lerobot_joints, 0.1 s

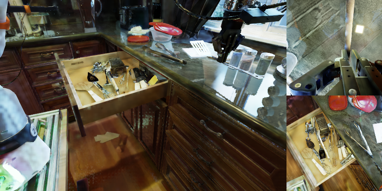R joints -2 31 5 -81 0 115 -88, 715 35 77, 1 3 -100, -100 0 -1, 9. Camera 220 -392 293, 31 78 -55, 93 -37 0
{"j1.pos": -1.5, "j2.pos": 31.4, "j3.pos": 4.8, "j4.pos": -81.0, "j5.pos": 0.2, "j6.pos": 114.6, "j7.pos": -87.9, "grip.pos": 11}

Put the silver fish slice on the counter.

{"j1.pos": -1.0, "j2.pos": 39.4, "j3.pos": 4.0, "j4.pos": -74.2, "j5.pos": -1.7, "j6.pos": 115.0, "j7.pos": -88.5, "grip.pos": 0}
